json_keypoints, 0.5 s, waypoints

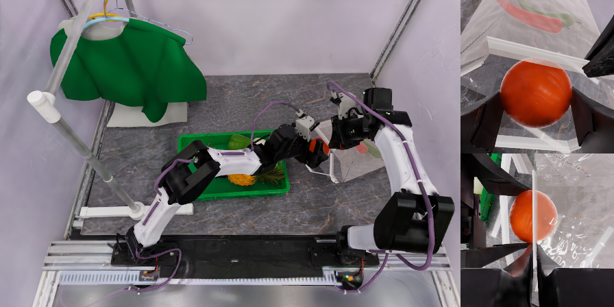R 300 -278 171, 46 37 -81, 43 -89 -16, 4. L 316 -246 106, 42 -86 -29, -80 -50 34, 77. Camera -178 10 942, 50 3 -87, 1 -100 -3
{"right": {"points": [245.2, -322.2, 267.5, 294.9, -267.1, 172.5, 305.1, -288.2, 168.6]}, "left": {"points": [266.1, -142.9, 140.2, 277.6, -270.5, 122.1, 354.7, -222.4, 89.5]}}

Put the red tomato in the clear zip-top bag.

{"right": {"points": [243.5, -322.0, 268.2, 292.9, -267.0, 173.2, 301.8, -284.6, 169.7]}, "left": {"points": [268.3, -149.8, 141.4, 296.4, -268.0, 120.7, 341.6, -240.3, 101.3]}}
